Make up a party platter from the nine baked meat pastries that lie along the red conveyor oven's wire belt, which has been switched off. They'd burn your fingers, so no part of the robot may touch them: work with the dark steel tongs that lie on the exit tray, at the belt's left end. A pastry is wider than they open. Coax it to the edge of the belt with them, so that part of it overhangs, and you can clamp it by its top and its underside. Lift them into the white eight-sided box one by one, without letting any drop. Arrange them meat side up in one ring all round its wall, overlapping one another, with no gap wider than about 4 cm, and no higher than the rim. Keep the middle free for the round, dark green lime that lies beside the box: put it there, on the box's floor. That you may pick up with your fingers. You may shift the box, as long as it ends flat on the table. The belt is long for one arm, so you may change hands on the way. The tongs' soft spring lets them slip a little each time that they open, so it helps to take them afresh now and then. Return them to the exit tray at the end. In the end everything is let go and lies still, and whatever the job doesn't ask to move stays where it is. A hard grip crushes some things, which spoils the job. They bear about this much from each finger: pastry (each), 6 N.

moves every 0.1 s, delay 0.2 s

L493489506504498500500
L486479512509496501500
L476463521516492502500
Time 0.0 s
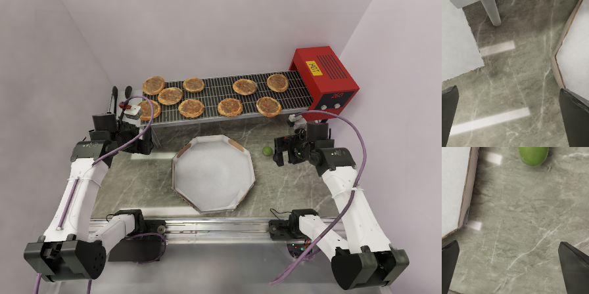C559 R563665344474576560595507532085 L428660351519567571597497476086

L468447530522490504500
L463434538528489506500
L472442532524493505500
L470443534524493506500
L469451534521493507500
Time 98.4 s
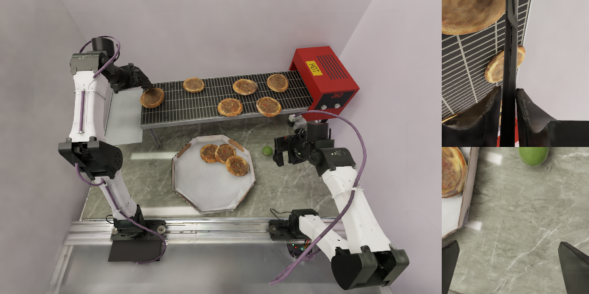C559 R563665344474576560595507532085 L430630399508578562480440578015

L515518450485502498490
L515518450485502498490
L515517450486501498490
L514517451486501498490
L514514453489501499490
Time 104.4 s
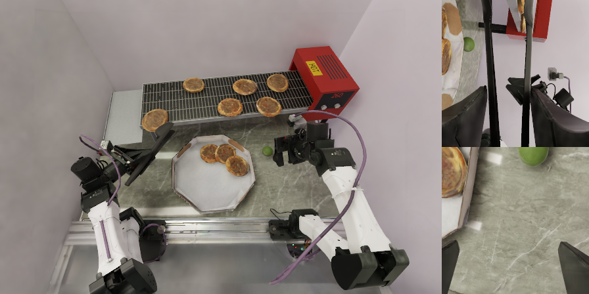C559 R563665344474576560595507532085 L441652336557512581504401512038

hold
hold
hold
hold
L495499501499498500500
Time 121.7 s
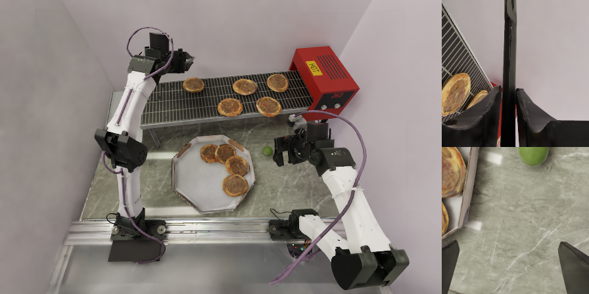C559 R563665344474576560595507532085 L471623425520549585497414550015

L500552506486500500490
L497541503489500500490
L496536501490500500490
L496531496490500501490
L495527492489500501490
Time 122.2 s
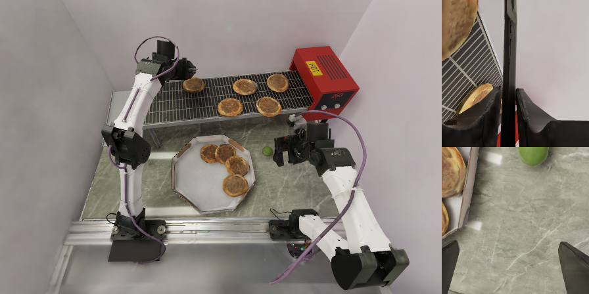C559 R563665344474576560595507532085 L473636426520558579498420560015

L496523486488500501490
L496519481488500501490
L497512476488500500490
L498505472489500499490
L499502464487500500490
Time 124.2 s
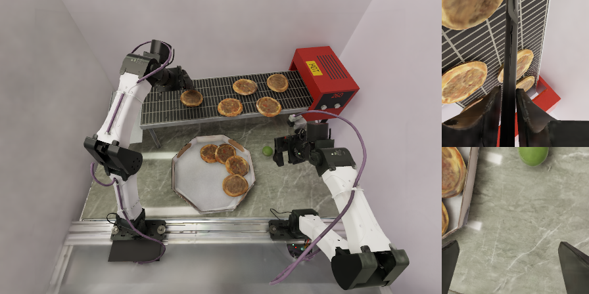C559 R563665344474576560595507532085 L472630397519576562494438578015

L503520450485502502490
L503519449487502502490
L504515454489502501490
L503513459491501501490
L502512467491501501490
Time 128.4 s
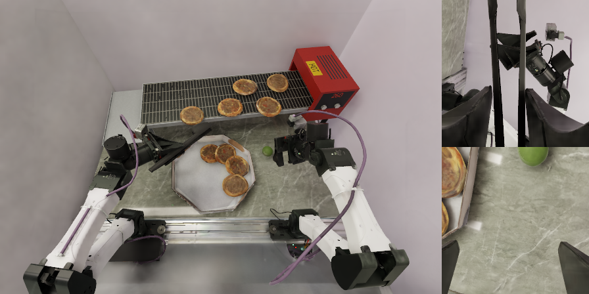C559 R563665344474576560595507532085 L469644337578516561507402516032

L497519502503501501500
L498517501
L497516502
L496516502501501501500
L495516503501500501500
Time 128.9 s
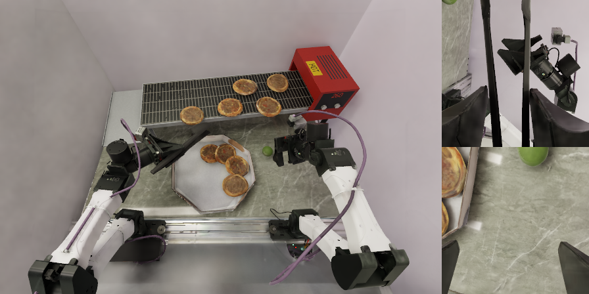C559 R563665344474576560595507532085 L468648338577514563507401513037

L495518503500499501500
L496517502
L497515501
L498513501
L499512500
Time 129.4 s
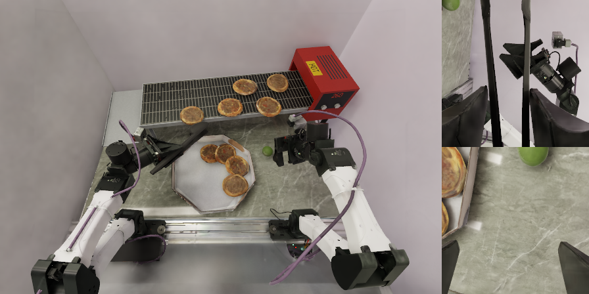C559 R563665344474576560595507532085 L467649339575513565507401512037

L499513500
L499513500
L499511499
L500506499
hold
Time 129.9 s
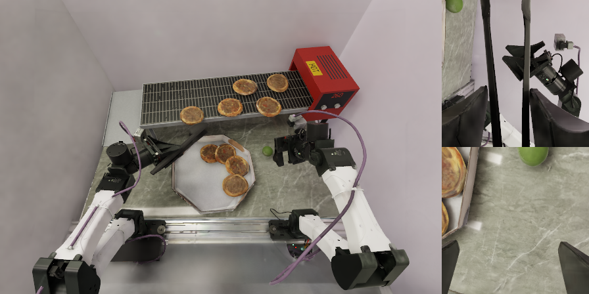C559 R563665344474576560595507532085 L466652339575514564507401514037

L501499499
hold
hold
hold
hold
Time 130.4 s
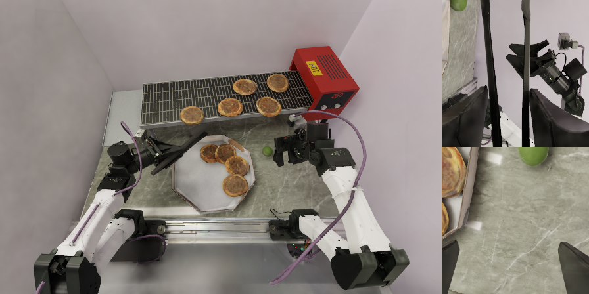C559 R563665344474576560595507532085 L466653339576514563508401513037

L495500502500498500500
L489499504500496500500
L481499508500493500500
L476499511500491500500
L477500511499491500500
L479501510499491500500
L485502507499494500500
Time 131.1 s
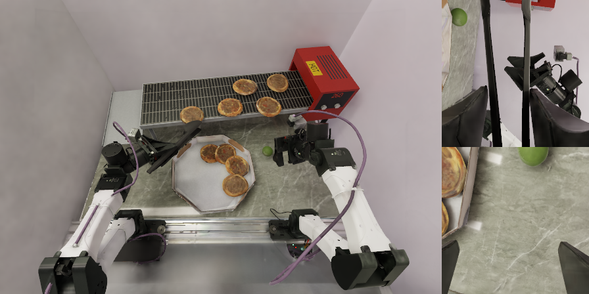C559 R563665344474576560595507532085 L459652343569513571506401512037

L489502505499496499500
L494501502
L498501501
L500499500499500500490
L500497500499500500490
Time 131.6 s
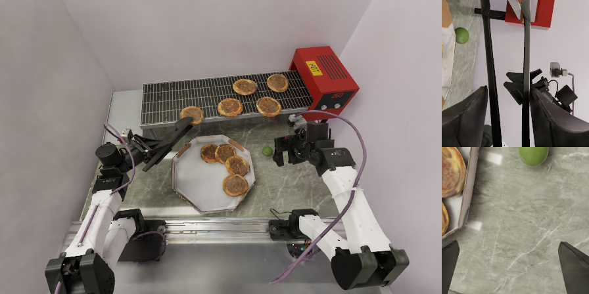C559 R563665344474576560595507532085 L455652345565513575505401513037

L500496500499500500479
L500495500499500500485
L500494500499500500490
L500492500499500500495
L500491500
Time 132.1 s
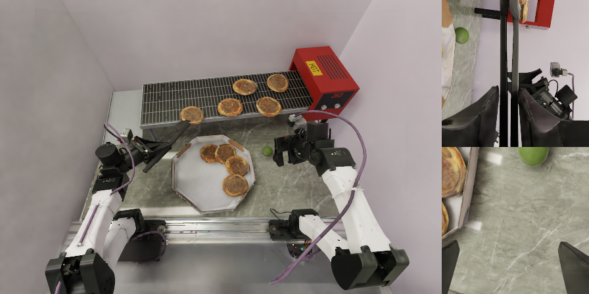C559 R563665344474576560595507532085 L455652345565513575505401513018

L500489500
L500482500499500500506
L500476500
L500470500
L500468500
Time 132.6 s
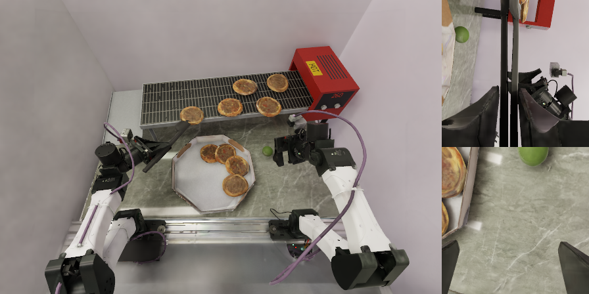C559 R563665344474576560595507532085 L455651345565514575505401514018

L500475500
L500482500
L500488499
L500489500
L500488500
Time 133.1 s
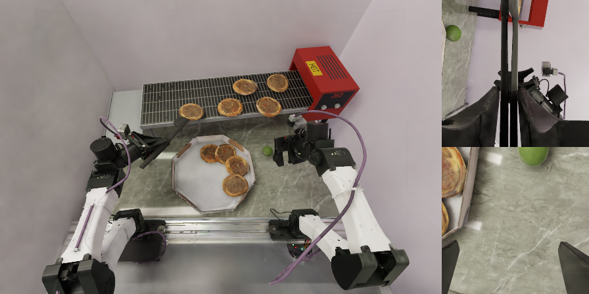C559 R563665344474576560595507532085 L455646345565515575505401515017

L500488500
L500491500
L500496500
hold
hold
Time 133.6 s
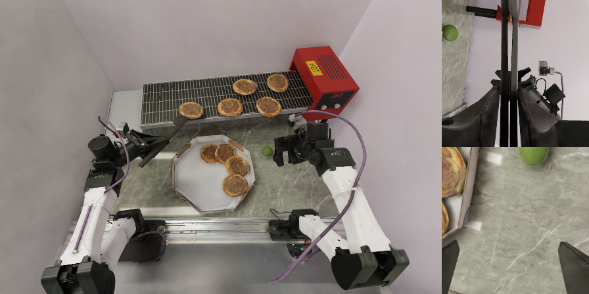C559 R563665344474576560595507532085 L455643345565514575505401514017

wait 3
L503494492502504502500
L506488483503508504500
L511482472504514507500
L514481463505519509500
L515491458502522509500
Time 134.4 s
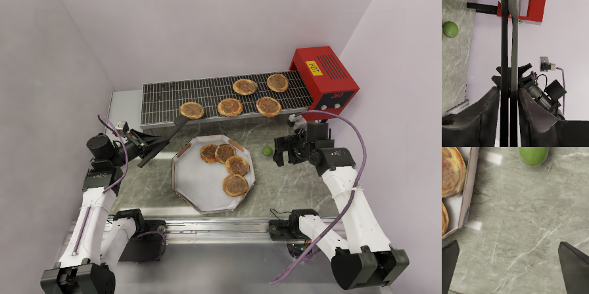C559 R563665344474576560595507532085 L456639342568514572509401511017

L515503455499524509500
L513517456494524507500
L511524456491525506500
L510531459488525503500
L508536462486525501500
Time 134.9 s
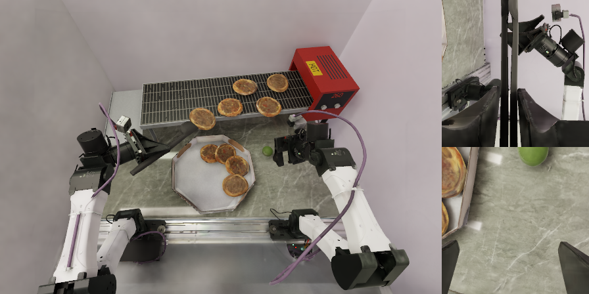C559 R563665344474576560595507532085 L461635328582520554523403500017

L507542464484524498500
L507542464485525496500
L508542465487524493500
L508542466489524492500
L508532470491518491500
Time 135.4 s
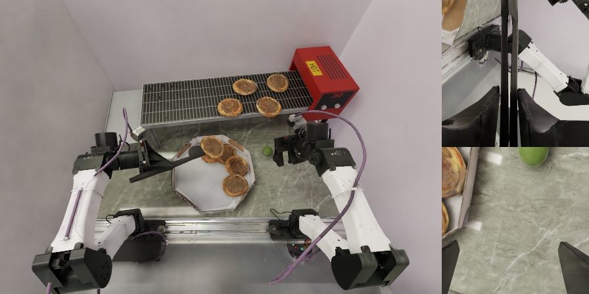C559 R563665344474576560595507532085 L462650321591531527530405509017

L509531470494518490500
L510529471497517490500
L509529473496516489500
L510526474495512493500
L511518476496508495500
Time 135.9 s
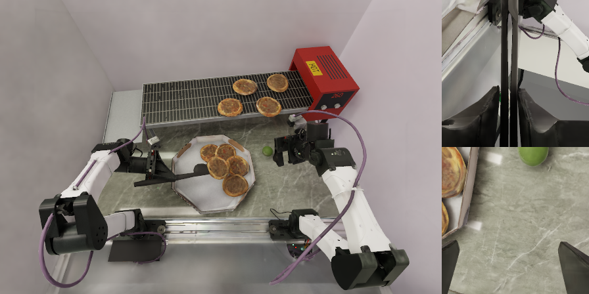C559 R563665344474576560595507532085 L463667316595530504530405506017

L511513477496506497500
L509508482494503498500
L508507483491501500500
L509507483489500503500
L509508481488500505500
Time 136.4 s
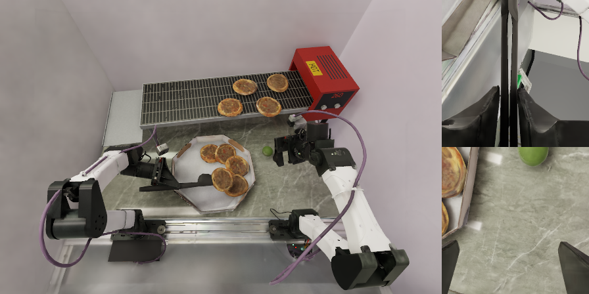C559 R563665344474576560595507532085 L465673313595531498530405498017

L508508481487499505500
L507509483486498506500
L507511482486498506500
L507510483486498506500
L505509484487498504500
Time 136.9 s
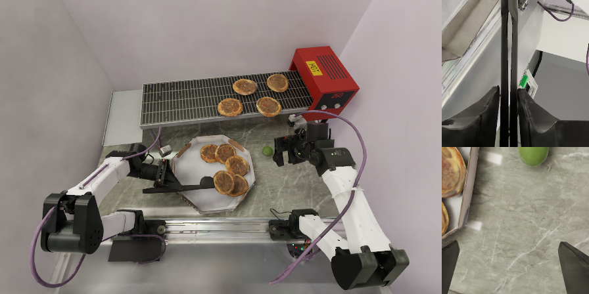C559 R563665344474576560595507532085 L468674311593537497537407499017

L502508485488498502500
L501507486488499501500
L501506485489500500500
L501505485489500500500
L501505485489500500500
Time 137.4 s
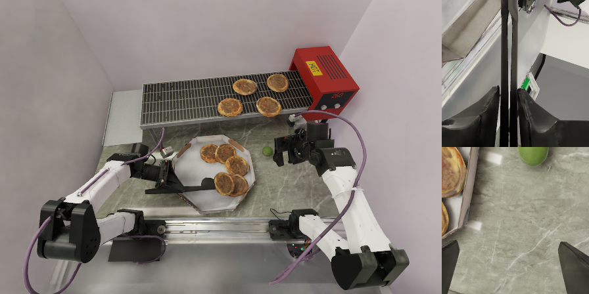C559 R563665344474576560595507532085 L469675311591541498541409501017

L501504486490500500500
L501502489492500499500
L500500493495500499500
L500499496
L500498498
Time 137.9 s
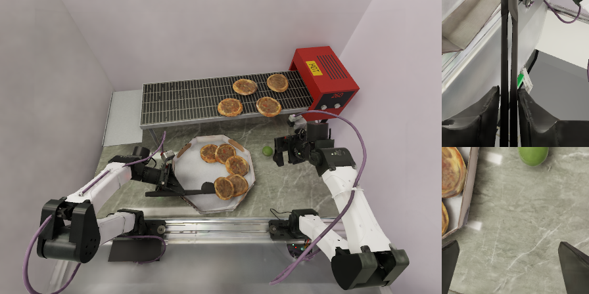C559 R563665344474576560595507532085 L469677307591541495541409509017

L501498499
L501498500
L501498500
L501498500
L501501499
L502505497
L502508495
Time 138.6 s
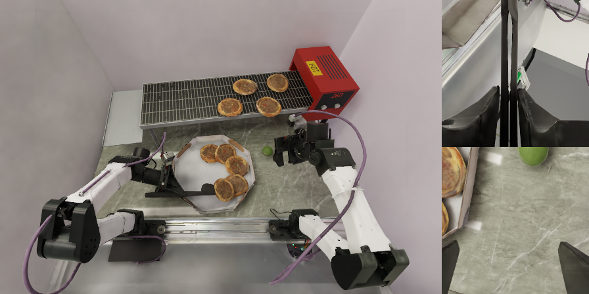C559 R563665344474576560595507532085 L469677306591541494541409511017

L502509496
L502508500503500499514
L502507503503500499512
L500507504503500499509
L499508504503500500500
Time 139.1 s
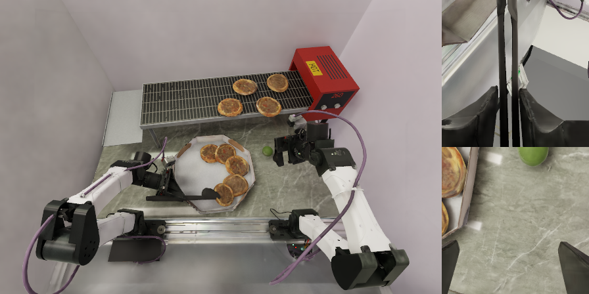C559 R563665344474576560595507532085 L469681304591540494540409512030

L494510503
L491511502503501500500
L486511501503501500500
L483510499503501500500
L480507497504501500500
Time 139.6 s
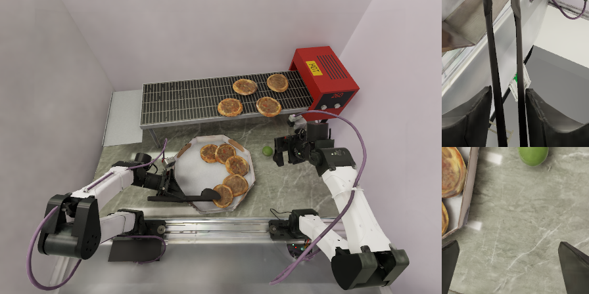C559 R563665344474576560595507532085 L468684304592540493540409512030

L478504496504502500500
L476500495504502500500
L474497495504503501500
L474493494506504498500
L474490491506506495500
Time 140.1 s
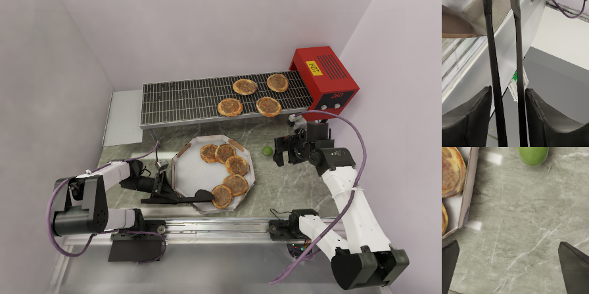C559 R563665344474576560595507532085 L461685304593536497536408514030

L480483493507508492489
L487476495509510489489
L500465506515512498484
L510457517517512506491
L517452523521511511490
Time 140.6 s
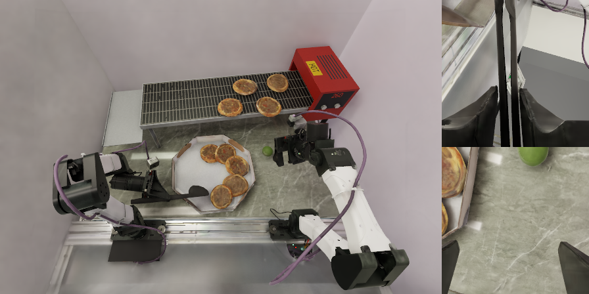C559 R563665344474576560595507532085 L455680305596527498527404505017

L521451522519508512493
L519459522515503512487
L518466525515501512487
L515470531518498513487
L513473535522496514490
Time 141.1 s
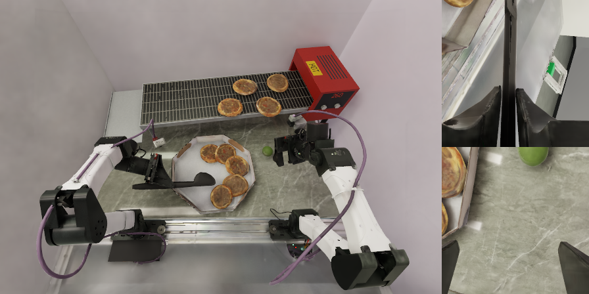C559 R563665344474576560595507532085 L463663312592539495536412470014

L511474541524492514490
L510473546526490514490
L509470553528487512490
L509468558530484511490
L508466561530482509490
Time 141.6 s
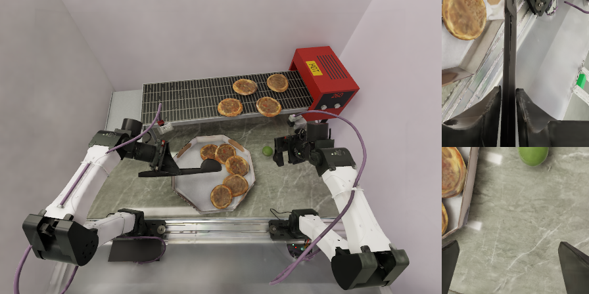C559 R563665344474576560595507532085 L469652321587549506545425451015

L507463562530480508490
L505459565530478506490
L504457566530477504490
L503455568530475502490
L503454569529474502490
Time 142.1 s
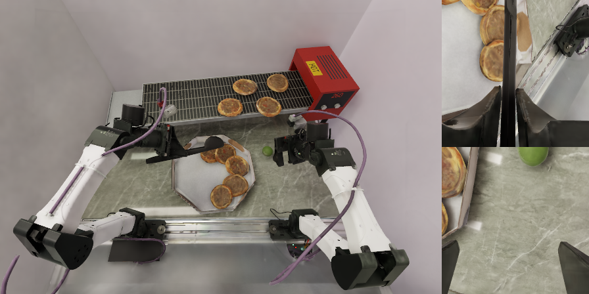C559 R563665344474576560595507532085 L474644335581551530557443441015

L502452570529472501490
L501450572528471500490
L497457559524476499490
L495455559523474498490
L494453560524473497490
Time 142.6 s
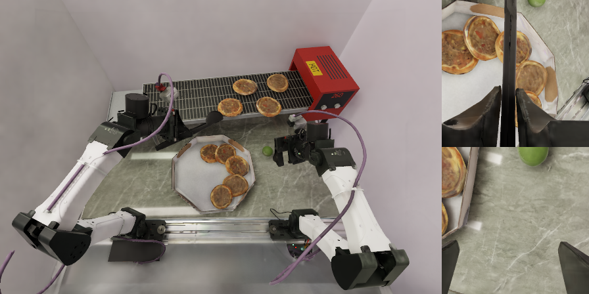C559 R563665344474576560595507532085 L477636352570544556572458444014

L494454553522476497490
L493454557523474498490
L491453560524470498490
L490456565524467500490
L488459567524464500490
